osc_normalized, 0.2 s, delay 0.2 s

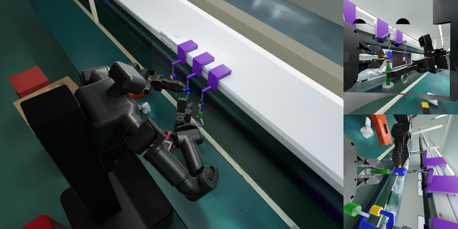R 413 9 215, 65 70 -30, 73 -69 -1, 18. L 420 53 289, 63 -78 -1, 0 1 -100, 14. Camera -234 -789 1292, 37 54 -76, 82 -57 -1

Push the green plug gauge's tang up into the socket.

[0.001, 0.001, 0.023, 0.000, 0.000, 0.000, 1.00, 0.000, 0.000, 0.000, 0.000, 0.000, 0.000, 1.00]
